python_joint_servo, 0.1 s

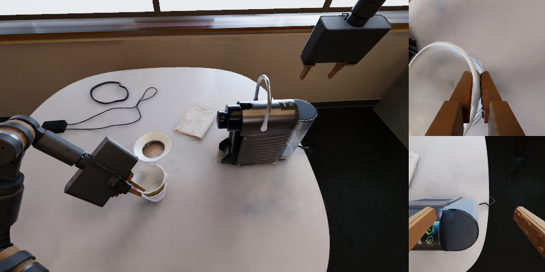R joints 42 73 144 48 -60 69 19, 706 -308 292, 22 2 -97, 7 -100 0, 72. L joints -133 -87 120 -126 -55 111 68, 452 176 102, -10 -63 -77, -75 55 -36, 6. Base. Head 0 50. Camera 231 0 593, 64 0 -77, 1 -100 0
right.servo_j([0.729, 1.277, 2.506, 0.829, -1.042, 1.205, 0.332])
right.gripper.move(0.072)
left.servo_j([-2.328, -1.510, 2.091, -2.200, -0.961, 1.945, 1.187])
left.gripper.move(0.006)
base.move(0.000, 0.000, 0.000)
head.move(0.000, 0.872)

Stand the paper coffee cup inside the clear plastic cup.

left.gripper.move(0.021)
